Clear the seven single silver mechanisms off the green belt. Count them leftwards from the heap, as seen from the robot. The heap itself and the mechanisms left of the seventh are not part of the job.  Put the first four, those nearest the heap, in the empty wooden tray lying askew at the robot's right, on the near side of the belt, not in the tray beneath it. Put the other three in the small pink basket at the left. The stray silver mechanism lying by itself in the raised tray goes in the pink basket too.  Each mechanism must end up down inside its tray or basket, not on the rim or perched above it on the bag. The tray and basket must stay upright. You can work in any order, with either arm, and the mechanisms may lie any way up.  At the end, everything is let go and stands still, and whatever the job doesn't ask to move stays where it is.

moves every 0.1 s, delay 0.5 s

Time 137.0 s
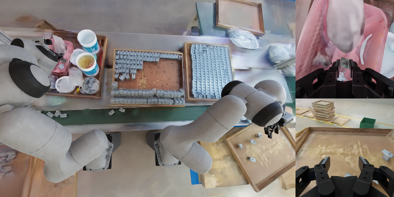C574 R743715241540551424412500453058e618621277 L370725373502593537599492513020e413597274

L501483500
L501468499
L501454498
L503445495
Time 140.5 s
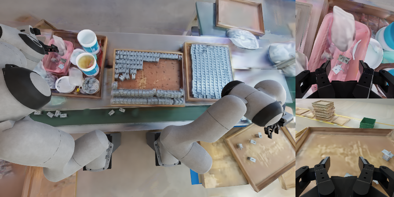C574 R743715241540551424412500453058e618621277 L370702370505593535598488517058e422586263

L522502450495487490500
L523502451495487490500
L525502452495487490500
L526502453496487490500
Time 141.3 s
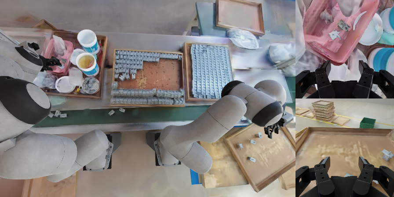C574 R743715241540551424412500453058e618621277 L378706345515596525588475540058e427580253

L536500462495486490500
L538500464495486490500
L539500466495486490500
L541501468495486490500
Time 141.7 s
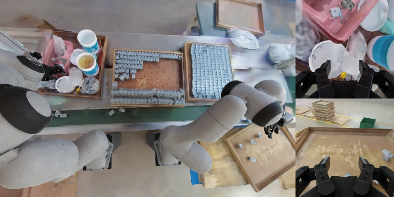C574 R743715241540551424412500453058e618621277 L386709332522595520580470552058e430577247

L542502471494487490500
L544502473494487491500
L545503475494487491500
L545503476493488492500
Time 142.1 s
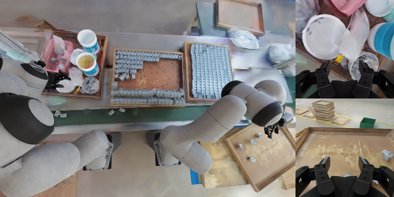C574 R743715241540551424412500453058e618621277 L395711321529594516570468564058e434575242

L546503477493488492500
L545504477493489492500
L545504477493489492500
L544505477492489492500
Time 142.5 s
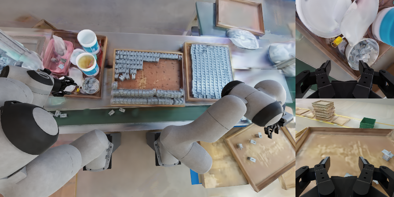C574 R743715241540551424412500453058e618621277 L406713313537592512558467574058e437574238

L544505477492489492500
L543504477492490493500
L543504477491490493500
L543504476491490493500
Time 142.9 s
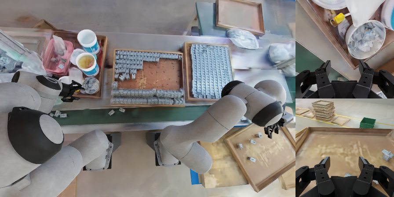C574 R743715241540551424412500453058e618621277 L419716305543590507548470583058e440573236

L542505476490490492500
L542506476490490492500
L529503484493492495500
L527504486493492496500
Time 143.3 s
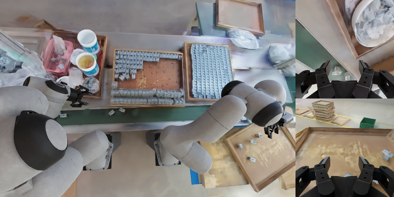C574 R743715241540551424412500453058e618621277 L431719298550587502538476589058e442573234

L525504487493492496500
L526505488493492496500
L520504491495494497500
L517505493496494497500
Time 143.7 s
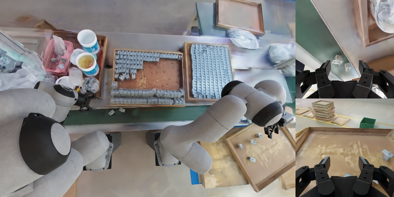C574 R743715241540551424412500453058e618621277 L442721290556582496529484594058e443573234

L515506495496494497500
L514507496495494497500
L513507497495494498500
L513507498496494498500
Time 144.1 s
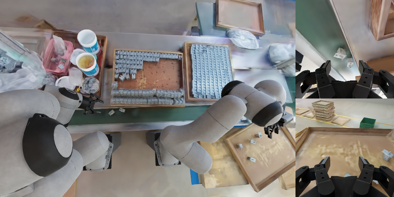C574 R743715241540551424412500453058e618621277 L449723286560580493523491597058e444573234

L512507498496495498500
L511507498497495499500
L510507498497495499500
L508506500498496499500
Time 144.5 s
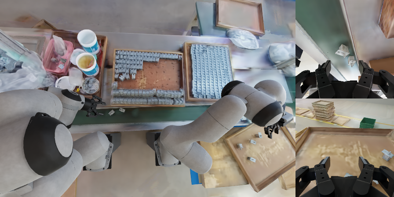C574 R743715241540551424412500453058e618621277 L452724283562578492519495598058e444573235

L505505501499497500500
L503504502
L503503503
L503503504
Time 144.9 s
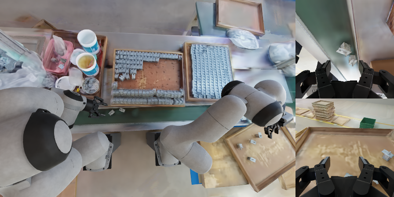C574 R743715241540551424412500453058e618621277 L455725282563577491516498599058e443573237

L502503504
L501503503
L500503501
hold
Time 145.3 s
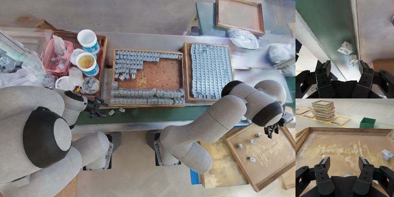C574 R743715241540551424412500453058e618621277 L456726281564576490515500599058e443574239

hold
hold
hold
hold
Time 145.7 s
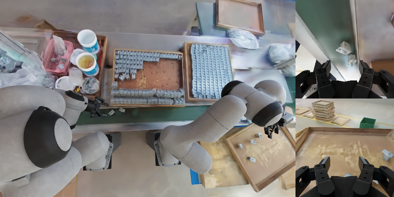C574 R743715241540551424412500453058e618621277 L457726282564576491513500599058e443574239

L506507499501501500470
L511513499501501500470
L514517497500501500474
L513516496500501499484
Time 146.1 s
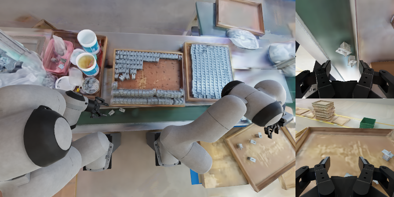C574 R743715241540551424412500453058e618621277 L457727282564577492512501599058e443574240

L510515497500501499493
L508512499
L506510501
L506509502
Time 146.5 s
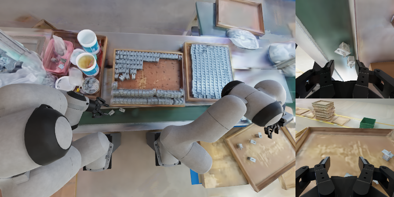C574 R743715241540551424412500453058e618621277 L458729282563577493512500599039e442574241

L505507504
L505507505
L505507505
L504506506
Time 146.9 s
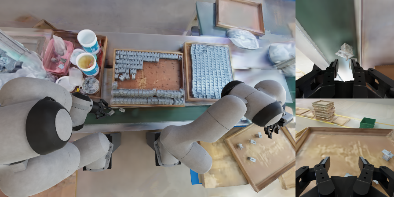C574 R743715241540551424412500453058e618621277 L461732281563577492512500599028e441575246

L503504506
L501502506
L500501506
L500501506
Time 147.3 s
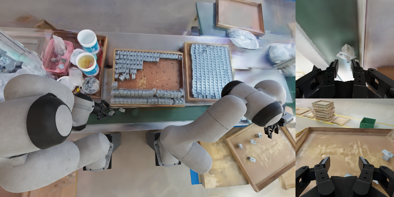C574 R743715241540551424412500453058e618621277 L463735280563577492512501599028e440576250

L500500506
L500500505
L500500503
hold
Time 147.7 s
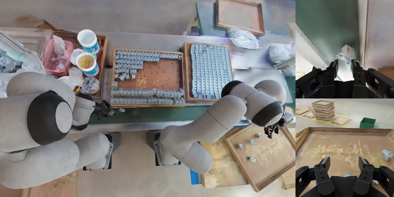C574 R743715241540551424412500453058e618621277 L464736280563577492512501599028e440577251

hold
hold
L500500500500500500472
L500500500500500500472
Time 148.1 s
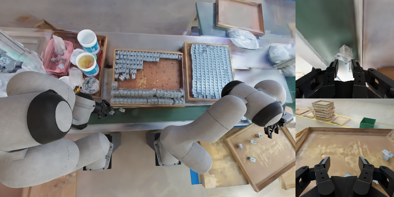C574 R743715241540551424412500453058e618621277 L464736281564577492513500599028e440577252

L499500500500500500476
L499500499500500500485
L499500499499500500494
L499500499499500500494
